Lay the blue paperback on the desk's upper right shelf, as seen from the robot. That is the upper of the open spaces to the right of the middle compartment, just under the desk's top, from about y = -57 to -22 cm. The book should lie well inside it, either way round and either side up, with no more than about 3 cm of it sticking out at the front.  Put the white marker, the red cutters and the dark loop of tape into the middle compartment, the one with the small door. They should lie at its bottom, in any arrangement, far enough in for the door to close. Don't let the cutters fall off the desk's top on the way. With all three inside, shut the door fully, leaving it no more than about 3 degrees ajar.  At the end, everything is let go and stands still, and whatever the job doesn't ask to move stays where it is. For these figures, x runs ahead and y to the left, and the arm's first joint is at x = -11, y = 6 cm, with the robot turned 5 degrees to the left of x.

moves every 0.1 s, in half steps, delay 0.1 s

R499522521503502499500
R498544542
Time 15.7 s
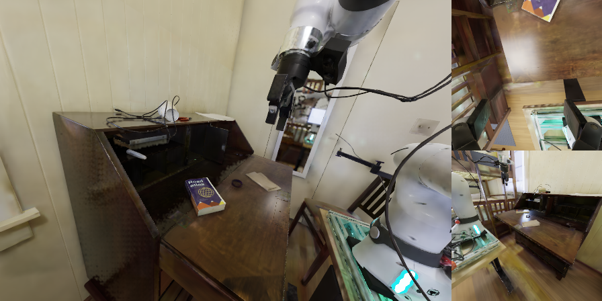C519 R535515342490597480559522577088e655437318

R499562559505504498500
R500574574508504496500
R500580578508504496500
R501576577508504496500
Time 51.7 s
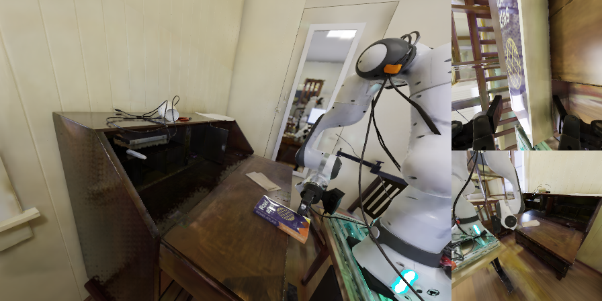C519 R586595358438539431527592528053e623453374

R494502500505506498460
R494500498504506499460
R496498501503504499463
R497500501503502499463
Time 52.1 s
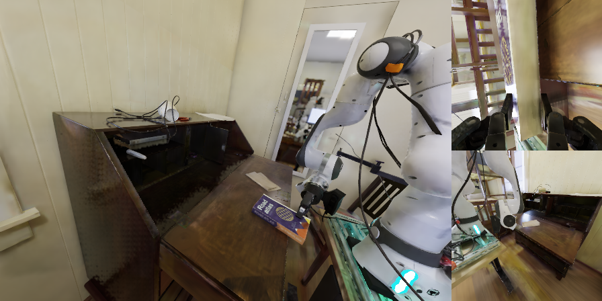C519 R586595357437540433527592529037e623452373

R499502504501502498463
R499502504
R501504504
R501504504
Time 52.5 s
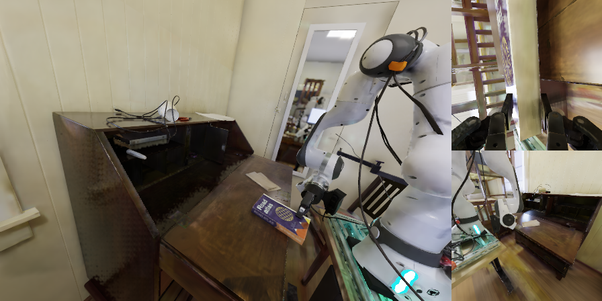C519 R586595357437540434528591530037e624451372

R501504504
R501484504
R501462504
R501434504
R501406503
R505384498
R506372494497498501466
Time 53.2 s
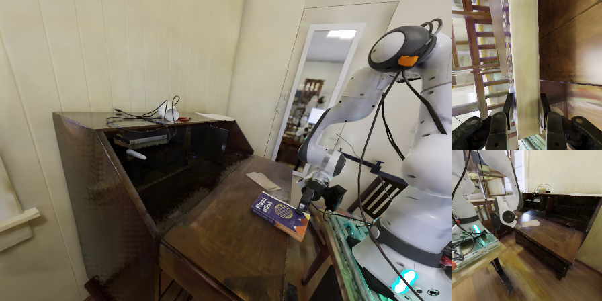C519 R585590358436542435529591530034e626447366

R510398491497498501468
R509428486497498501470
R508452482495496502470
R509468480492496504470
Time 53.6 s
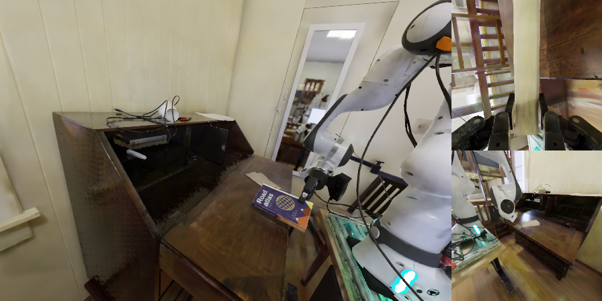C519 R584579360436544437531590532030e631440353

R509474480492496504490
R508476484492496506490
R506478489494496504490
R504484495
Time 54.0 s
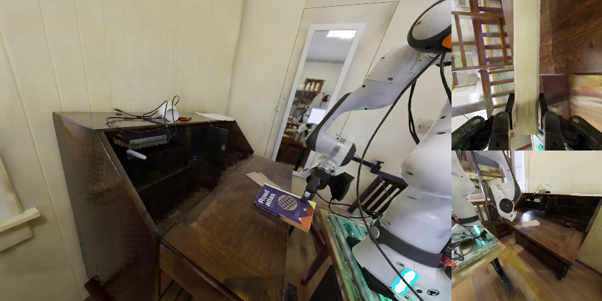C519 R586577358436541435529591529030e631440352

R501490498
R499494502
hold
hold
